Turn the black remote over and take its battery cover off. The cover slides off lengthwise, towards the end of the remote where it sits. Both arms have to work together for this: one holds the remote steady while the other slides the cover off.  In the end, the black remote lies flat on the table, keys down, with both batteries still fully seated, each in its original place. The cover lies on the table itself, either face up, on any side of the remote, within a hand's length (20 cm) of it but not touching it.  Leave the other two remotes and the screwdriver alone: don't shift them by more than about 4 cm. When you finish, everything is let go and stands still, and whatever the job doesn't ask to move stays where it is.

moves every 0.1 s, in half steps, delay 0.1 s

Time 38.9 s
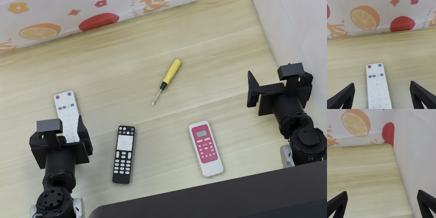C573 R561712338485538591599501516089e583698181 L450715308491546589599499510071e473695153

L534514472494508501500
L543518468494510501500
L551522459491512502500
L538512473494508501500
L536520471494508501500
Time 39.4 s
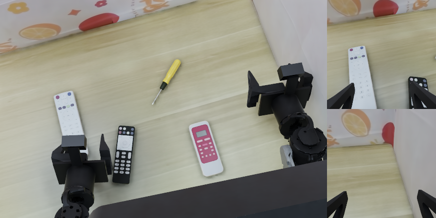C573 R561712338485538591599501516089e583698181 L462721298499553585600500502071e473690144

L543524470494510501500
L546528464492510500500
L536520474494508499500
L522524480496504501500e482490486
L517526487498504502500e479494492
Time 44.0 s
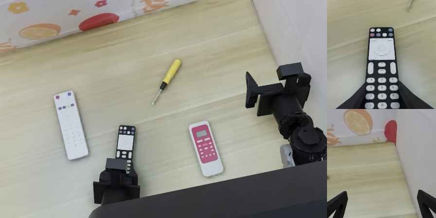C573 R557713337479542588598510519089e582699181 L477741290508560579599500490038e465687140

R433488497485490534500e478508516 L501436506504494468490
R432490495486490532500e486508518 L495438505503492462490
R432492495486490532500 L499440506501492462490e523496496
R435492497486490532475 L502444509501494462490e522502502
R431492497486490532475e484508519 L500446512503494462490
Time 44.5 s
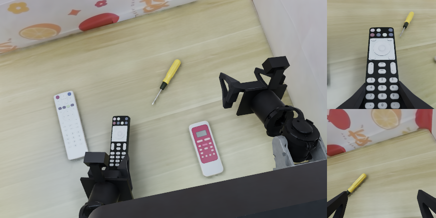C573 R541711336459544580589539524078e576701185 L477726293522553581595470494038e469687140

R429490496485492534486e496508522 L499452514503494462490
R430498494484490531500 L495454517503492462490
R440500496484490529500 L498458518502494460490
R433496497484490531500e487508522 L498462520502494460490
R427492496483490533500e495508524 L495462524503492462490
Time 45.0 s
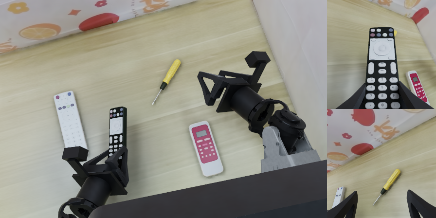C573 R523709334440539570570567522063e570703190 L477717295535543583580439498038e476689143

R430494494486488532500 L495466524503492462490e508514522
R442500497486492530500 L495470526504492460490e494516521
R436500495484492531500e488506520 L491474527503496464490
R428494494483490533500e497508524 L490482529501496465490
R430494494484488529500 L491478533501494462490e498518530
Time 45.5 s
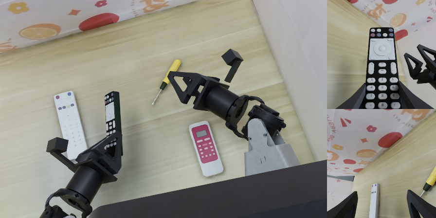C573 R503707331423527558544588518063e565704194 L474709301542529586556417501038e480692149

R443500501484490527500 L495478536504492460490e489518526
R434498495484490531500e495506524 L496484532503496462490
R427492496483490533500e507508526 L485492534503494464490
R438496494486490528500 L487492534503494464490e488516528
R473506505491496515500 L497492524503496476490e460510508
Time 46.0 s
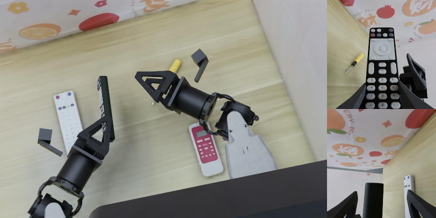C573 R488706330413513548520598508063e564705199 L472706310543511590523403501038e481696157

R470502498491496515500e524506521 L499498514501500484490
R466496497492496519500e538508526 L487500512499498485490
R468500496493492513500 L491500513500496482490e463504501
R487510504495496507500 L499496514501496484490e452502497
R484500501496498509500e538506524 L503500507502500490490
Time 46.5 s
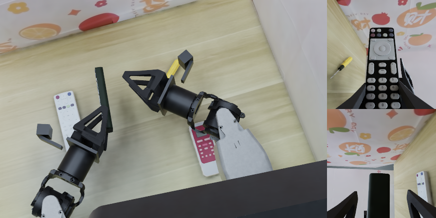C573 R482706330411506544508600503063e568707204 L473705313543503590507400500038e476698159

R482500498496498507500e553508529 L489502506501500494490
R484500497497496505500 L490500508500498492490
R499506506497498504500 L498498508500498490490e481502502
R489504502497498505500e528504522 L500498508502498492490e477502502
R484498497496498507500e534504523 L501498506501500494490
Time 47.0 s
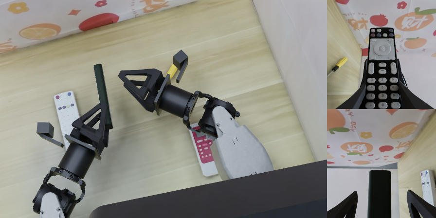C573 R477705330410501543501600499063e573708208 L472705315542500591501400500038e471699159

R492498498 L495502503
R511506508
R504504503
hold
hold
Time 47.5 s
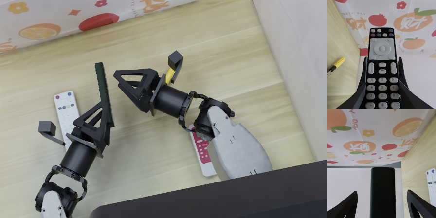C573 R476705329409500542500600499063e576708211 L471705315542500591500400500038e470699159

hold
R484502507
R471502513
R467498514
R471494513e495504526
R478496510e503502525
R484500509500500498491
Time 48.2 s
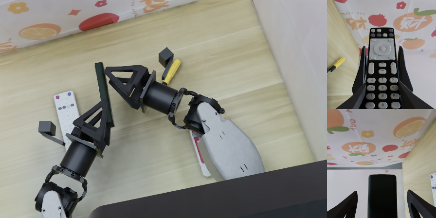C573 R469705331409500541499600498063e573708215 L471705315542500591500400500038e470699159

R490502510500500498491
R488502508500500500494
R488500510
R486500507
R491498502500500500460
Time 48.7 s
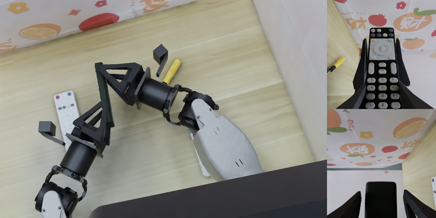C573 R468706334409500542500600498054e573709218 L471705315542500591500400500038e470699159

R494496501500500500460e505500507
R498498500500500500460e507500505
R498498500500500500463
R498496500500500500463
R498498498500500500463
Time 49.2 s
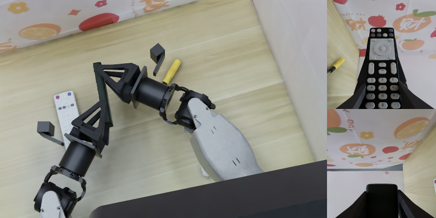C573 R466705334409500542499600498038e572709218 L470705315541500591500400500038e470699159

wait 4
L500500500500500500531
L500500500500500500530
L500500500500500500528
L500500500500500500508
hold
hold
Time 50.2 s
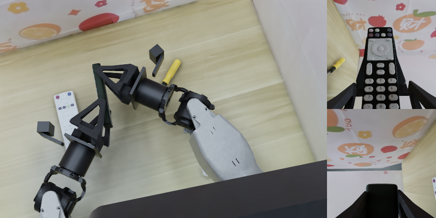C573 R466706334409502542501600497038e572709218 L470705315541502591502400501067e470698157

hold
R499502504500504490490 L495502483489494512500
R497504505500510478490 L491504466481486525500
R494502509501514474490 L488496459480484529500
R488498510501514476490 L488508457476484528500
R483502513501514476490 L483508470476484528500
R481502515501512474490e482500517 L482506478478486528500
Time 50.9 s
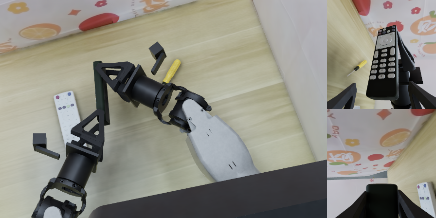C573 R466710336417522551523597496038e570709219 L466709307527529592524406522067e472694151

R482502519501512474490e487502524 L484498487480488529500
R485496526503514474490 L482498490480490531500
R487498526503514474490 L484494501479490533500
R482500521503514476490 L487488512479490533500
R476500518501512476490e481500535 L483484535482492531500
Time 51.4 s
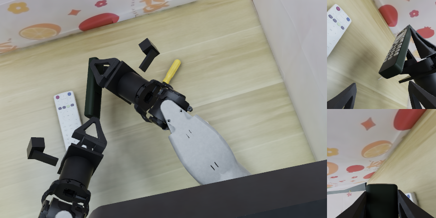C573 R463713341431540560545589492038e565709223 L462710305507553585547423544067e473695153

R480500520500512478490e486500542 L477484546484494529500
R490496520503508484490 L482486539492498519500
R496496520503508486490 L486494530495498517500
R495504513501508484490 L485504524490498518500
R492506511501506486490e495498527 L486510520488498518500e520514541
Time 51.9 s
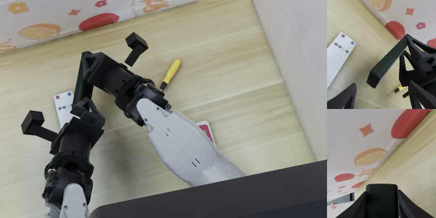C573 R460715344445551566559580487038e562708229 L457709313491562578560440554067e473701165

R486496509502504492490e497498528 L486502520493498515500e531512537
R496494511501504494490 L495496515497498505500
R500496512501504494490 L496500511495500503500
R498502508501504494490 L494504511495500507500
R496502509502504492490 L491504513496498509500e520506522
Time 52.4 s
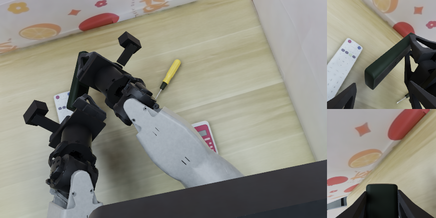C573 R459714345448553567562578487038e560708232 L455709315487564575563447557067e476703171

R495500507502504492490e496498520 L489502514496498511500e524506523
R493496507501504494490e496498520 L496504511495500507500
R496494507 L500502508
R501496506 L499498504
R501498504
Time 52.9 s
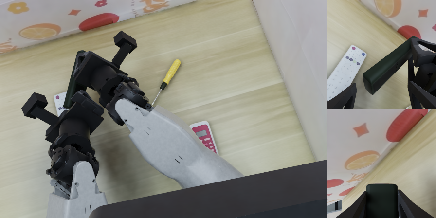C573 R457715346451554568564575486038e559708234 L453709318483565574566452558067e477704174

R502498502
hold
hold
hold
L494516509500498500493
L488532520500498500493
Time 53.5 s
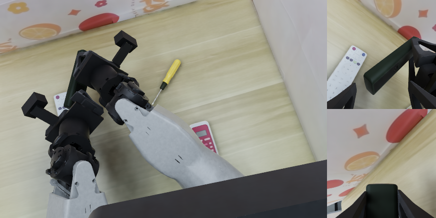C573 R457715346452554569565575486038e559708234 L453710318482565573566453558065e477704175

L489534522498498500495
L491520523e510504522
L495506515502498500460e511502514
L498500508502498500460
L502498502500500498460
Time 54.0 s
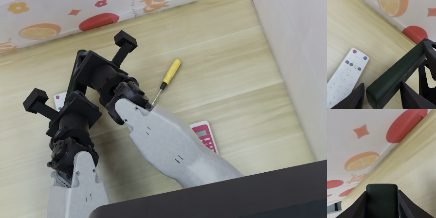C573 R458715347453555569565575485038e559708235 L453714322483565574567452557034e478705178

L493502496498498500467
R495496495 L484504497498496502469
R495496495 L484502497500496502469
R497496495 L486502497500496502469
R496496497 L487502495502500502490
R498496498 L487502495506504501490
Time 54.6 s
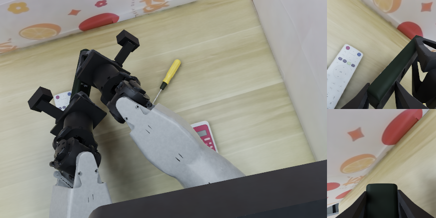C573 R459716347454556569566574485038e559708235 L454714322485565574567451556031e477705177

R498498498 L489502496510508500490
L487502495510508500490
L489504494508508500471
L489506494508510500472
L489506494510512500473
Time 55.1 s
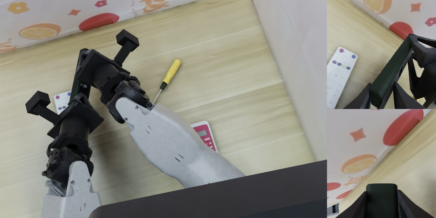C573 R459715347453555569566574485038e560708235 L454713322495557582571444543026e469703171

L489506494511512498474
L489508494511512498475
L489508494513514498476
L489508494513516498477
L489508492513516498478
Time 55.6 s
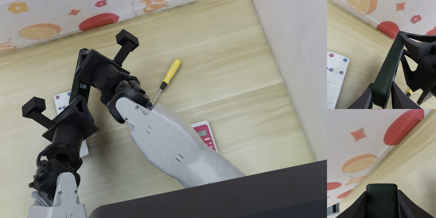C573 R458715347453555569566574485038e560708235 L455713321507547588574438527021e460701166

L489508492515516499479
L489506494516518499480
L489506496510510500517
L490506498502502500518
L490506500498498502516
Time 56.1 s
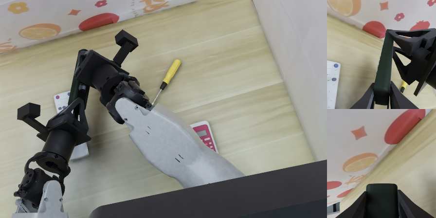C573 R458715347453555569565574486038e560708235 L453713320517538591576436512032e450699162

hold
hold
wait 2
L503500486506502499500
L500500478514502501500
L499504473514502501500
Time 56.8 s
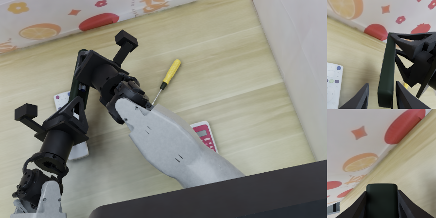C573 R458715347453555569565574486038e560708235 L453712319518531593575435507034e449697160

L499512473508502502500
L500504482508502502500
L501496484512502502500
L501496484516502503500
L501496484516502503500
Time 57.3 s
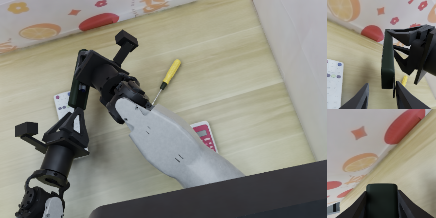C573 R458715347453555569565574486038e560708235 L453712315518522596576435500034e449694154

L503500486512502502500
L502504490
hold
hold
L502496500
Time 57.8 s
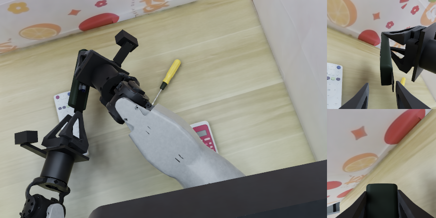C573 R458715347453555569565574486038e560708235 L453713313519518597577436497034e451694152

L502496500
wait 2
L511490508509488496483
L520480514518476491483
L518486512514480493473
L518498503504494493483
L500504500500498498495
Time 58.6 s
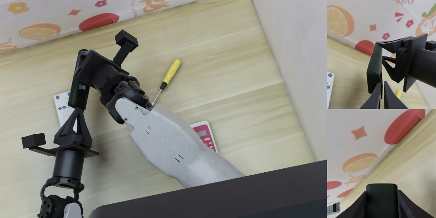C573 R458715347453555569565574486038e560708235 L457710315510509599574433499001e458695152

L488502500
hold
L498504500
L497502483
L496498467
L500500469
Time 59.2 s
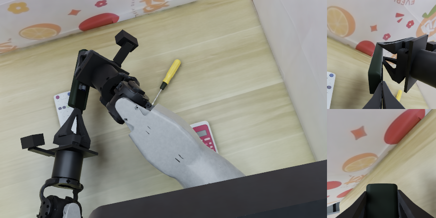C573 R458715347453555569566574486038e560708235 L455710313508509599575434500001e458694151

L498500469
L499494473
L499496473
L498494477
L500496478
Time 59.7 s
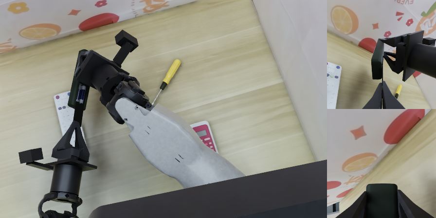C573 R458715347453555569566574485038e560708235 L454710306508510599575434501001e458690145

L502496482
L502496482
L501494484
L501492486
L502492492
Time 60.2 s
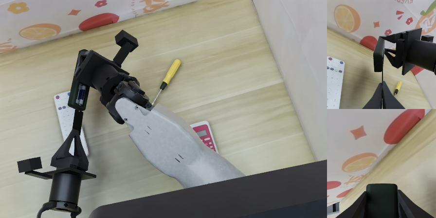C573 R458715347453555569566574486038e560708235 L454710302508510599575434501001e458688141

L503492496
L502494500
L502494500
L500496500
hold
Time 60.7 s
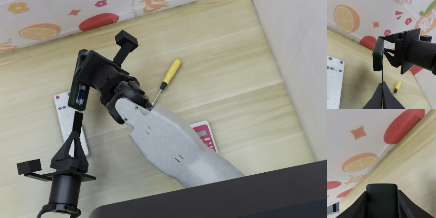C573 R458715347453555569566574486038e560708235 L454710302508510599575434500001e459687140

hold
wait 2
R516502499503492486490 L505508487490498490500
R533504496505484474490 L509514473482494480500
R542508492509480467490 L519520467476494475500
R547518491511480465490 L525524468476492475500
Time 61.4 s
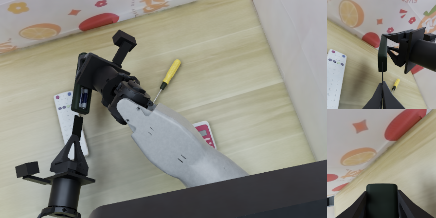C573 R463716345454560566577564495038e564708236 L455712297506520598566426511001e462685137

R538524483509480467490e528502493 L526524471478492475500
R528526473509480467490e513502478 L526522472479492473500
R521528467506482469490 L528526473477492473500
R508532459506480471490 L525526474478492475500
R514534468506480469490e508502481 L525526476478492475500
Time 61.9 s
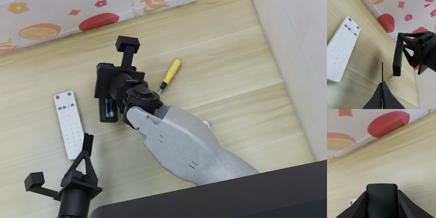C573 R467721337459567562589543513038e570708237 L460718291506536593549418529001e471682134

R525538478509482465490e501502476 L523528476479492473500
R518538479509484467490 L522530480479492473500
R501544465504480468490 L520532482478492475500
R505546476506480469490e504500499 L517536485478494475500
R513544494509482467490e502500500 L514536489479492473500e514508511
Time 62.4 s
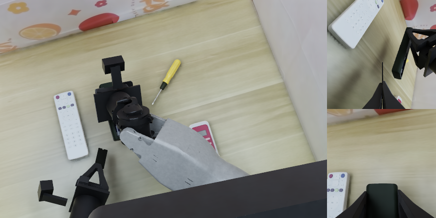C573 R469729331467572561593516532038e573709235 L466726286511552585528417548001e479681134

R515546499505488473490 L507536493483494480500e498510510
R502542492501490484490 L505534497490498490500
R500532498502494490490 L502528500495498495500
R507524505504498493490e492502488 L502524500
R507520507e487502481 L502522500e479504502
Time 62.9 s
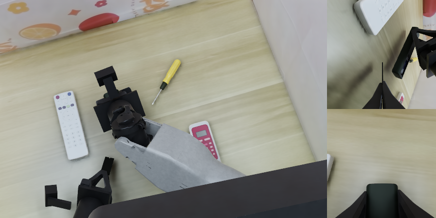C573 R472737332473573562592501539038e574709235 L467733284514558580518419556001e480682135

R506522501 L502520500e473504501
R496524489 L500518502
R498516491 L502514502
R502514498 L504514503
R502518500e489502484 L502514502
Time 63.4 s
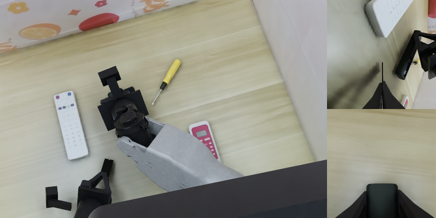C573 R473741333474574562592501538038e573709234 L467737284514558580517419556001e478682135

R502516498e489502484 L502512500
R502512492 L502508500
R499508494
R501506496
R501506496
R499506496
R499504496
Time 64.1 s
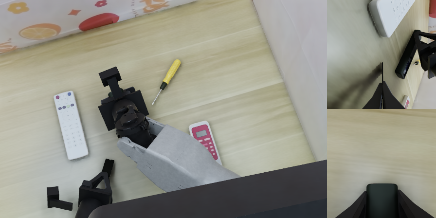C573 R473742333474573563593501538038e572709232 L467738284514558580517419556001e478683136

R500504498
hold
hold
R500502500500500500522 L498500500498500500514
R500502498500500500522 L500500500498500500512
R500502500500500500521 L500500500500500500509
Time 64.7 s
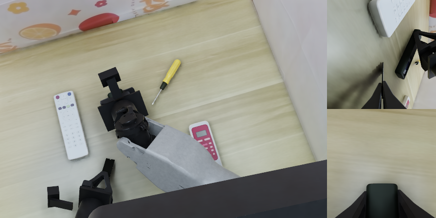C573 R473743332474574562592500538054e572709232 L467738284514559579517420557011e478683136

R500498500500500500505
R501496504
R501496504
R500496502
R500472500509500504500 L496496481
R502446500519500508500 L494494460
